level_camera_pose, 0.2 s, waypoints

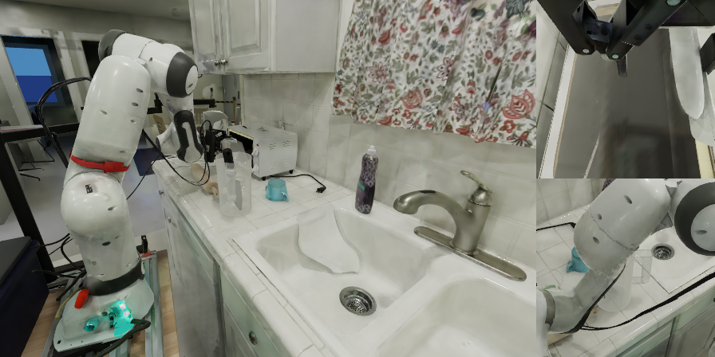R -185 301 1186, 73 15 67, 12 -99 9, 66. Camera 658, 0 38 93, 100 0 0
R454575546573515567512401509066

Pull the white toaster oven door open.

R446582541572527564520404518048
